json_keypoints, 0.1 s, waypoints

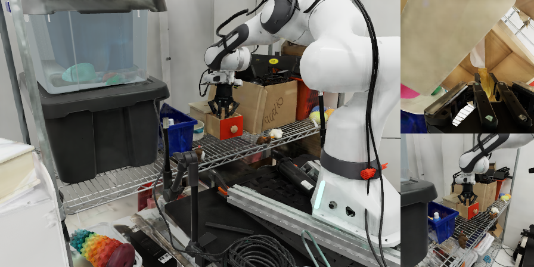R 719 -157 72, -9 11 -99, -76 -65 -1, 21. Camera -428 650 569, 80 -48 -37, -52 -85 -1
{"arm": {"points": [729.3, -169.9, 191.0, 734.4, -143.7, 72.2, 703.5, -170.2, 72.0]}}

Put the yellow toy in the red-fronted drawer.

{"arm": {"points": [736.9, -172.6, 185.8, 735.3, -153.2, 66.9, 720.2, -166.3, 66.7]}}
